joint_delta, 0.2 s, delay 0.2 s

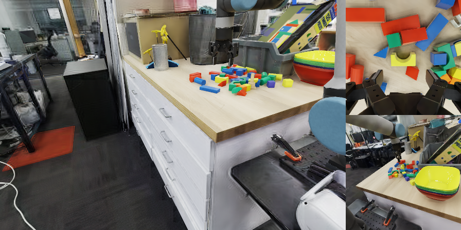R joints -191 -73 98 -115 -90 57, 594 21 97, 0 0 -100, -92 -38 0, 73. Camera -101 582 303, 81 -34 -47, -42 -91 -6

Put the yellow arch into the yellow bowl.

R501527539434500496499
